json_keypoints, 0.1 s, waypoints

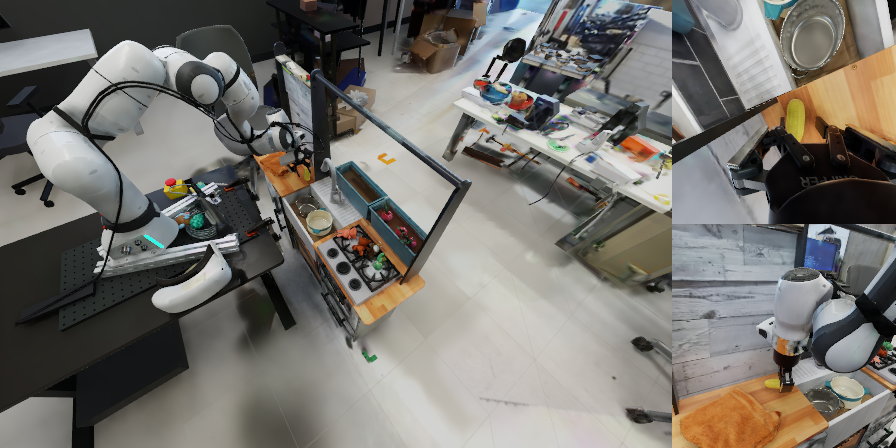R 635 210 144, 22 -13 -97, -90 34 -25, 58. Camera 311 -704 995, 29 52 -81, 87 -49 -1
{"arm": {"points": [608.1, 226.3, 259.9, 669.7, 197.0, 153.8, 599.6, 223.7, 134.0]}}

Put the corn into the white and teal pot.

{"arm": {"points": [618.7, 225.6, 245.6, 681.0, 196.4, 139.8, 610.7, 223.1, 119.7]}}
